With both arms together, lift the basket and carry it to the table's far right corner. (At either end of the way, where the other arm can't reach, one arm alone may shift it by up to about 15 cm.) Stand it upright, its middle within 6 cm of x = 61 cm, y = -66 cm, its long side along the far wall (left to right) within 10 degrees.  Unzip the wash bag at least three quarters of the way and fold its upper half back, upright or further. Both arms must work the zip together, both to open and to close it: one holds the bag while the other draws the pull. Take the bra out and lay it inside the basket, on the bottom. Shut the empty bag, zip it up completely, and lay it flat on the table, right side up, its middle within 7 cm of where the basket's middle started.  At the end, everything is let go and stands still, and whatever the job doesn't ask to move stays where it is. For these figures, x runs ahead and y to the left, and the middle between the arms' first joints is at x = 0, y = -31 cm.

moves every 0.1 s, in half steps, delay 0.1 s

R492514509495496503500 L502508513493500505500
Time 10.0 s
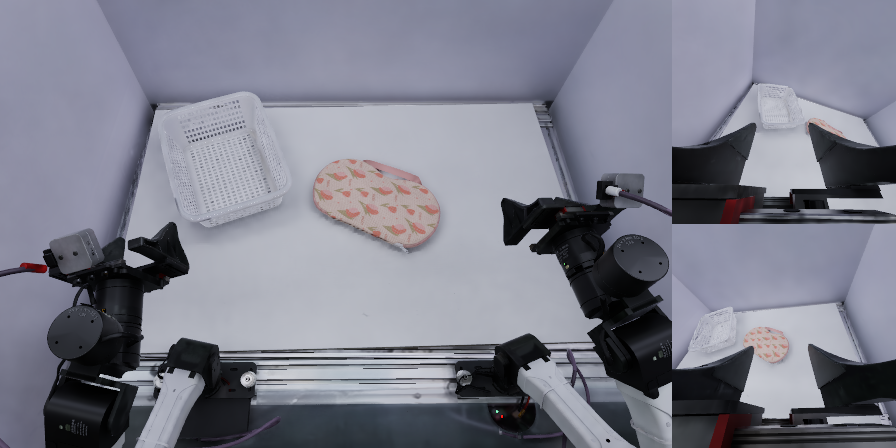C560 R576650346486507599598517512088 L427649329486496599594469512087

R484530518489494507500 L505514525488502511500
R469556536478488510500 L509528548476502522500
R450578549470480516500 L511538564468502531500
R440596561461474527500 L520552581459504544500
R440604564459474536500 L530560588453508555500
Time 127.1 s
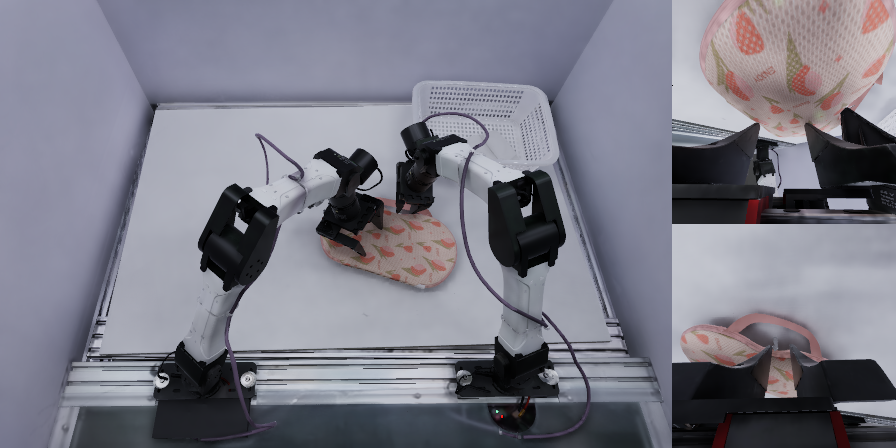C560 R540738393485596525599516497031 L519731367523597498551489585075

R495516503506502502500 L496514505
R499512502 L480534493495498509500
R499506502 L463554484492498519500
L450572476487498528500
L438586471484500534500
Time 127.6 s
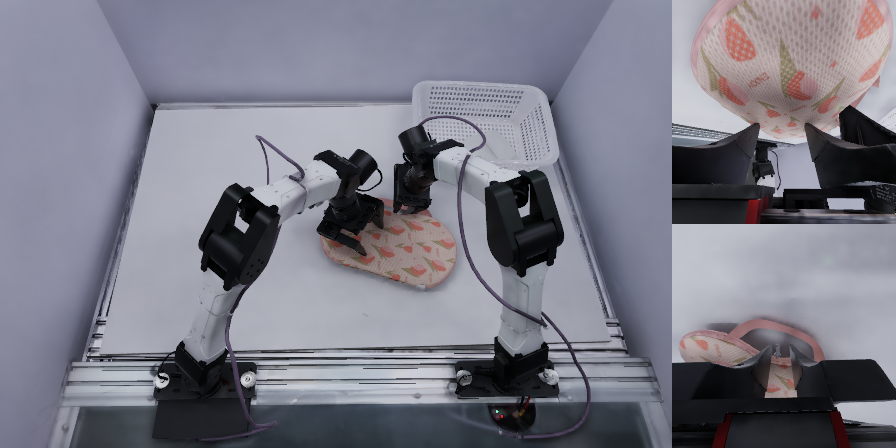C560 R540740393484595527599517498031 L519732367524597499551489585075

L440584472484500534500
L441582473485498532500
R500500494497502500470 L441580473485498532500
R501500493497502500470 L441580473485498532500
R501498493497502500482 L441580473485498532500
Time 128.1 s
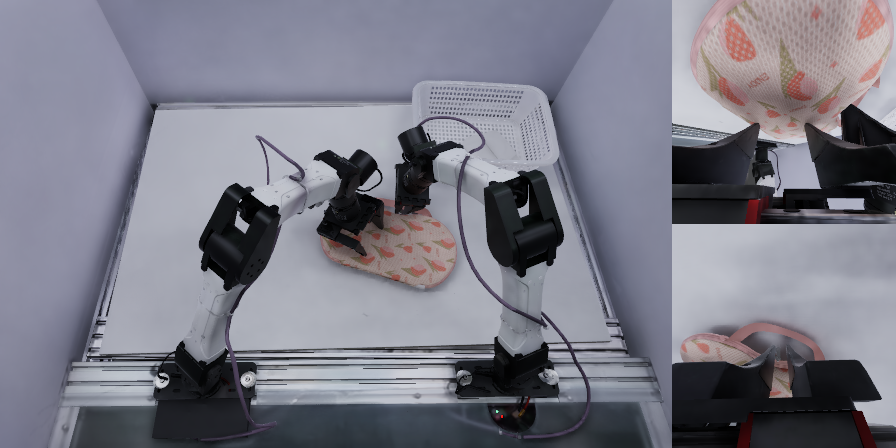C560 R540740394485595529599516497013 L519732367524597499551489585075

R501498493497500500489 L441580473485498532500
R501498493497500500489 L441580473485498532500
R501498493497500500488 L441580473485498532500
R501498493 L441580473485498532500
R500498494 L441580473485498532500
R500498497 L441580473485498532500
L441580473485498532500
L441580473485498532500
L441580473485498532500
L441580473485498532500
L441580473485498532500
L441580473485498532500
L441580473485498532500
L441580473485498532500
L441580473485498532500
R521498497506500500490 L441580473485498532500
R539498497513502500490 L441580473485498532500
R561496500518510494490 L441580473485498532500
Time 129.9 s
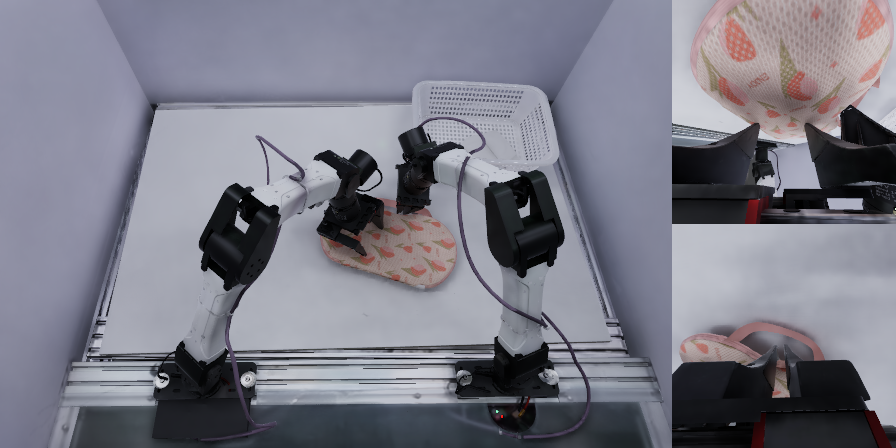C560 R540740393485594530598517496013 L519732367524597498552489585075

R573496507519518487490 L443580475485498532500
R583496513520526480490 L441582476487496534500
R590500514519530474490 L440580478487496534500
R601502508513538469490 L440580478487496534500
R611502503509544465490 L440580481489496535500
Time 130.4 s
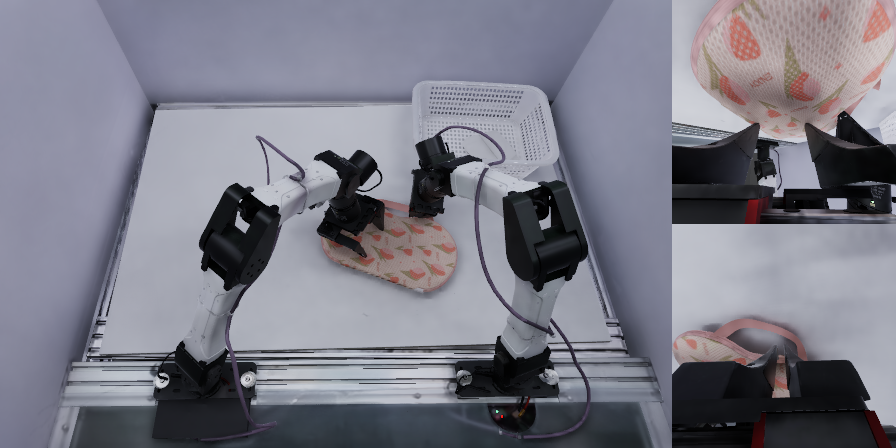C560 R549739390489592537597517486013 L519732366525597497553489584075

R612502496504548464490 L440580481489496535500
R612502486504550461490 L440580481489496535500
R610500476502550464490 L440580481489496535500
R607500468502550467490 L440580481489496535500
R599500458501546472490 L439580482489494535500
